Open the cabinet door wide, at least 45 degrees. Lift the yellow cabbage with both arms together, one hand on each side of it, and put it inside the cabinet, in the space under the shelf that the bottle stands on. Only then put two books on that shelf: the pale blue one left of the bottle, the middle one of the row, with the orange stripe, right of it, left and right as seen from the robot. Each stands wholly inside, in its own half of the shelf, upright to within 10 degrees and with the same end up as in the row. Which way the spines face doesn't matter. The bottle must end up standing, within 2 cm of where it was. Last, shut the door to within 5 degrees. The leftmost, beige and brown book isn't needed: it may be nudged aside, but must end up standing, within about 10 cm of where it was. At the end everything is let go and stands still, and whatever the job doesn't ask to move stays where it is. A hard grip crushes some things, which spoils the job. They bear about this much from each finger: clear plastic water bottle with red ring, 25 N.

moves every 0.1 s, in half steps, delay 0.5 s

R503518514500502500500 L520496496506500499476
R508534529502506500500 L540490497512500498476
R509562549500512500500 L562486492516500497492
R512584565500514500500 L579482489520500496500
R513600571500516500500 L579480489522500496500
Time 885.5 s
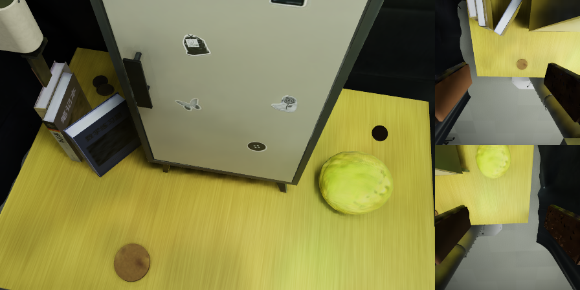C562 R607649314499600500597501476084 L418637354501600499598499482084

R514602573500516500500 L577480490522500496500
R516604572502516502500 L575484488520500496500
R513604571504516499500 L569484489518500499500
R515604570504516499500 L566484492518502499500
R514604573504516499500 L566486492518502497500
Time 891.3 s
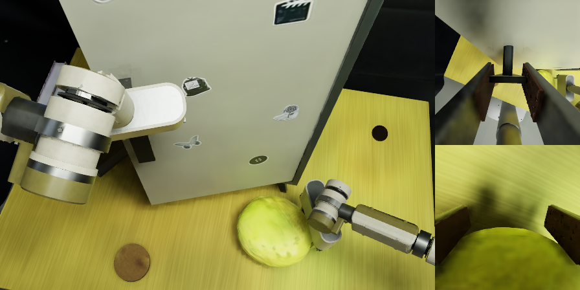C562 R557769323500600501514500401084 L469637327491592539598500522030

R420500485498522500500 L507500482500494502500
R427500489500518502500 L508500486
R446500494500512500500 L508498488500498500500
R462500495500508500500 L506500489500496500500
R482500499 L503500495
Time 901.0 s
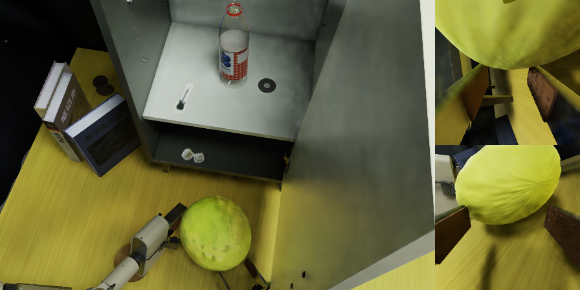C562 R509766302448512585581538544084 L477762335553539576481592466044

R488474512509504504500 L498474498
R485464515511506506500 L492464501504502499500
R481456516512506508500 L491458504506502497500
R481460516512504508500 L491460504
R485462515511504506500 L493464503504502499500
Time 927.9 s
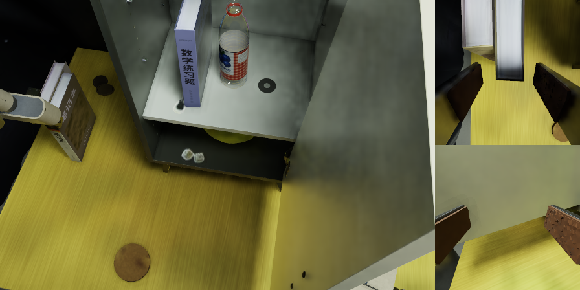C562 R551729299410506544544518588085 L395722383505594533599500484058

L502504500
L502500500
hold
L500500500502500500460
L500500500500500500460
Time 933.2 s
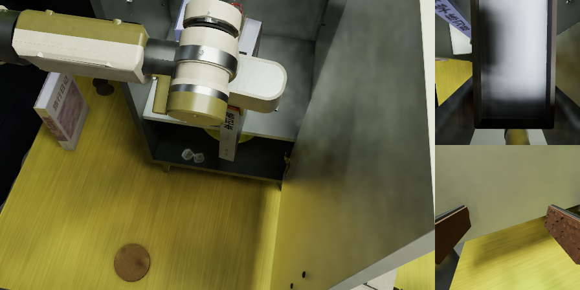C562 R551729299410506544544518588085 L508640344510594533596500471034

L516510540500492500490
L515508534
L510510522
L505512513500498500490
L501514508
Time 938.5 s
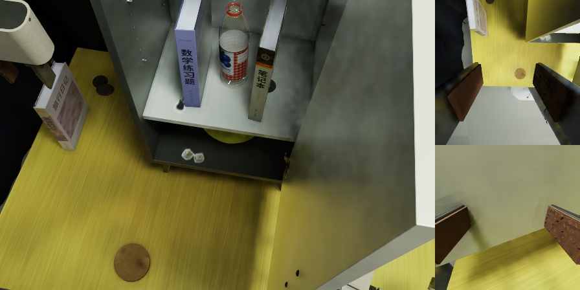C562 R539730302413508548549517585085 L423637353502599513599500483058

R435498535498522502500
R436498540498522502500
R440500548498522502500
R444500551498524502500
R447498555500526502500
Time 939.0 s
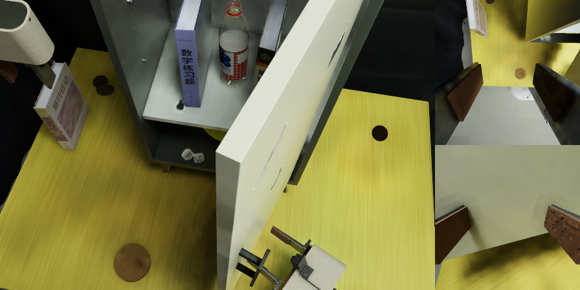C562 R523730308424507565565516574085 L423637353502599513599500483058

R450498558500526502500
R457498563498528502500
R462496566498530502500
R468498567500528502500
R472498566500526502500
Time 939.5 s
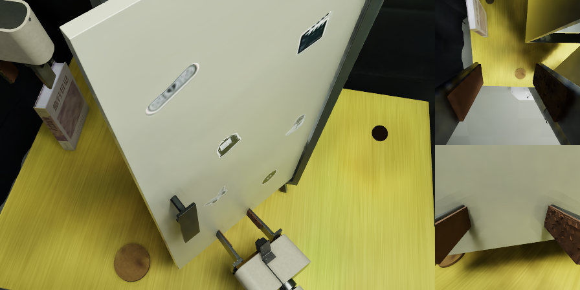C562 R508730321441507580580517557085 L423637353502599513599500483058

R481496559500524500500
R487496549500520500500
R491498540500516502500
R494496534500512502500
R495498527500510500500
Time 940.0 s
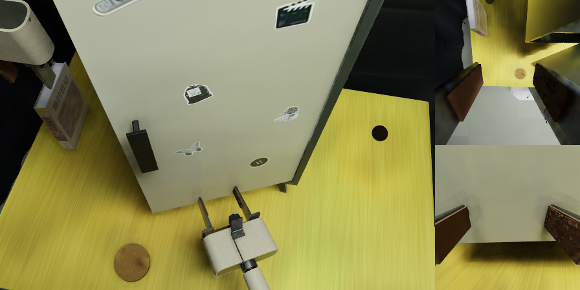C562 R499731341468508594594517531085 L423637353502599513599500483058

R496498523500508500500
R497498517500506500500
R501498514500506500500
R500498508
hold
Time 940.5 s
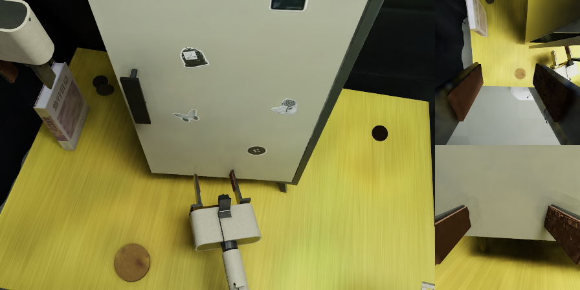C562 R498730350481508598597518517085 L423637353502599513599500483058

hold
hold
R497500482
R493500463
R490502447
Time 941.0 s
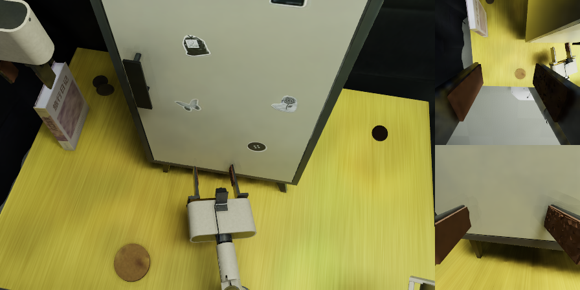C562 R498730354486508599598518512085 L423637353502599513599500483058

R490502437
R491502451
R493504465
R497502482
R499502494
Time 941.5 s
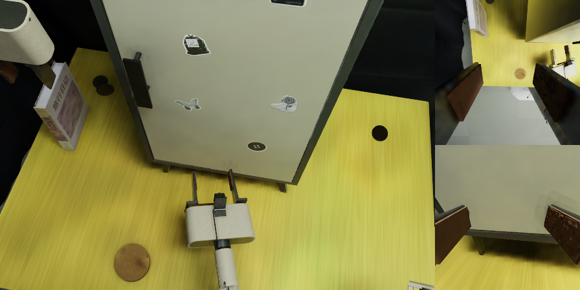C562 R496729348486507599598518512085 L423637353502599513599500483058

hold
hold
hold
hold
hold
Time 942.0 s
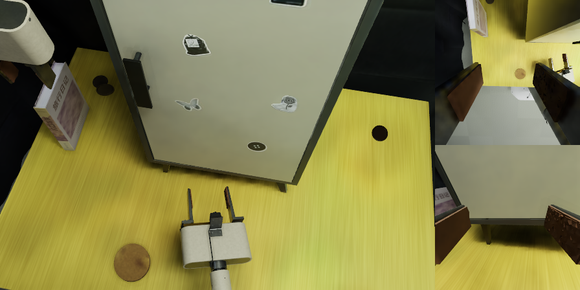C562 R495730339486508599598518512085 L423637353502599513599500483058

hold
hold
hold
hold
hold
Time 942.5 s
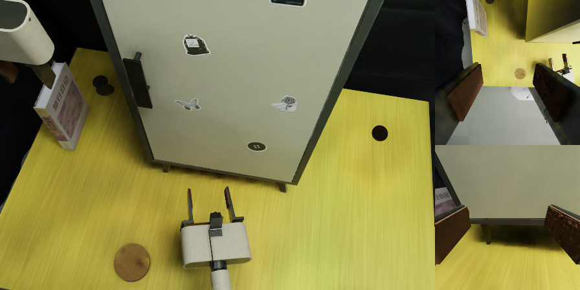C562 R495730339486508599598518512085 L423637353502599513599500483057

hold
hold
hold
hold
hold
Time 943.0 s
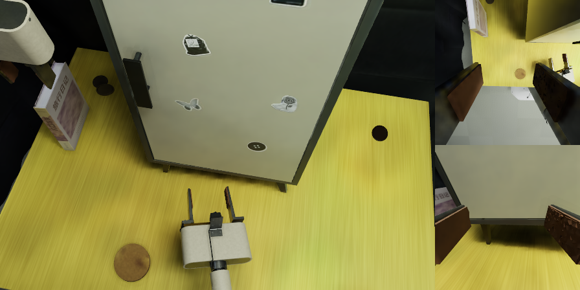C562 R495730339486508599598518512085 L423637353502599513599500483057

done
